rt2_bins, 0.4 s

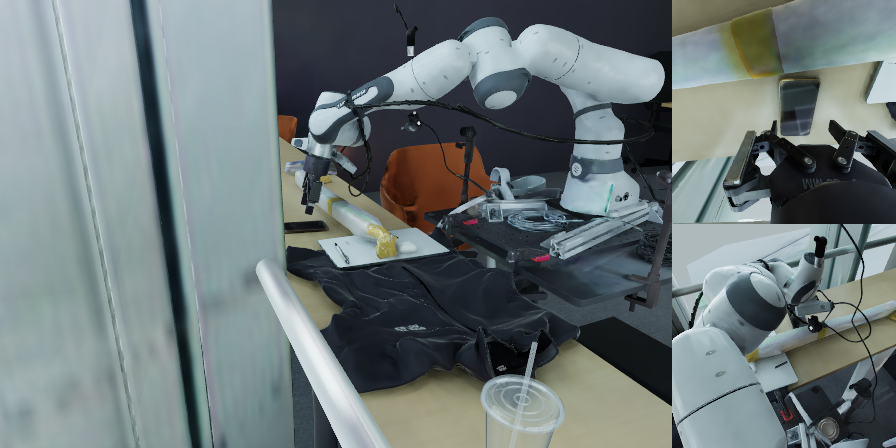R 678 -363 59, 25 -3 -97, 15 99 1, 89. Camera 1060 985 534, -31 -88 -35, -94 33 0

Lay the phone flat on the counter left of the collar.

0 134 128 106 127 128 130 0
